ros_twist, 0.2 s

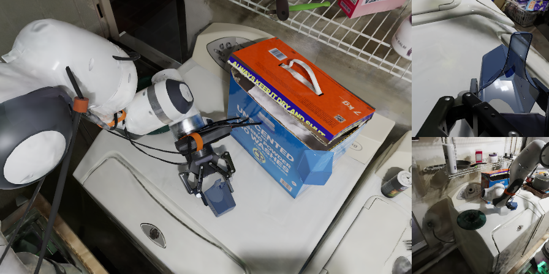R 435 -157 38, -27 -81 -52, -95 32 -1, 71. Camera 195 -335 801, 39 36 -85, 68 -73 0

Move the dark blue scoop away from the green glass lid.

twist: {linear: {x: 0.000, y: 0.000, z: 0.000}, angular: {x: 0.00, y: 0.00, z: 0.00}}
gripper: {position: 0.088}
